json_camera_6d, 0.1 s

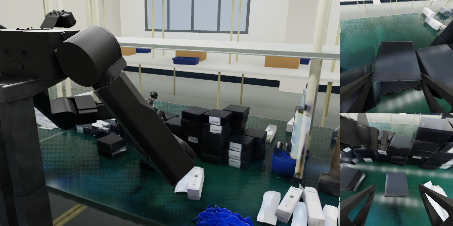R -73 74 1234, 32 31 89, 92 11 -37, 99. L -59 28 1489, 59 36 72, 71 21 -68, 99. Camera 627, 0 -95 -31
{"right": {"position": [-0.073, 0.074, 1.234], "rotation": [0.217, -0.943, 0.253, 0.922, 0.113, -0.371], "gripper": 0.099}, "left": {"position": [-0.059, 0.028, 1.489], "rotation": [0.394, -0.910, 0.134, 0.707, 0.207, -0.676], "gripper": 0.099}}

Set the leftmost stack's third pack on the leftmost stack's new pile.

{"right": {"position": [-0.073, 0.074, 1.234], "rotation": [0.217, -0.943, 0.253, 0.922, 0.113, -0.371], "gripper": 0.100}, "left": {"position": [-0.060, 0.032, 1.497], "rotation": [0.399, -0.906, 0.140, 0.712, 0.210, -0.670], "gripper": 0.100}}
